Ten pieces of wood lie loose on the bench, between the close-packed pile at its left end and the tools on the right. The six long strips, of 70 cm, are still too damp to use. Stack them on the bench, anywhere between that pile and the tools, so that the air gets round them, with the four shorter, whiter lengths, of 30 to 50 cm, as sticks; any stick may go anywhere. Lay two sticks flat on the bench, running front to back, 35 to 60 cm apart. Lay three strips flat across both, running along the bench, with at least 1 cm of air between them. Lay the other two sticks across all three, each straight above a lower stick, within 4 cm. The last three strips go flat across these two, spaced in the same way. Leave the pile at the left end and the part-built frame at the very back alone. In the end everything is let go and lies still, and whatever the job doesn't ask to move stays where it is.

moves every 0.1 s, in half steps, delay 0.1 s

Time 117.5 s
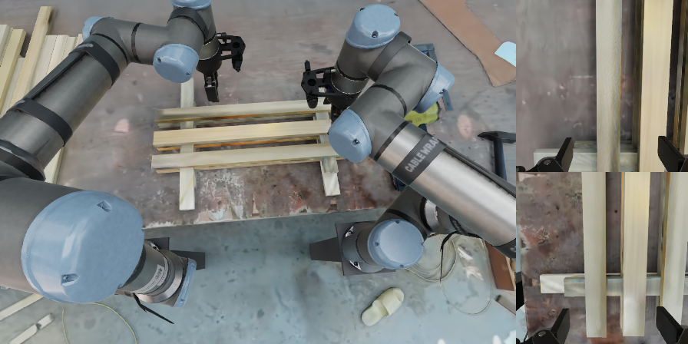C572 R544667341500600500493500600088 L463676372499600500507500400087

hold
hold
hold
hold
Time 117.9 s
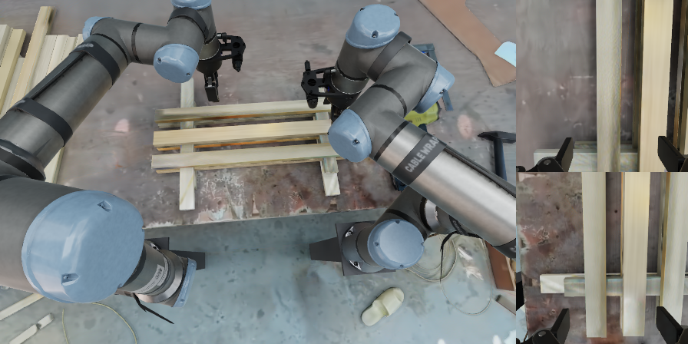C572 R544667341500600500493500600088 L463676372499600500507500400087

done
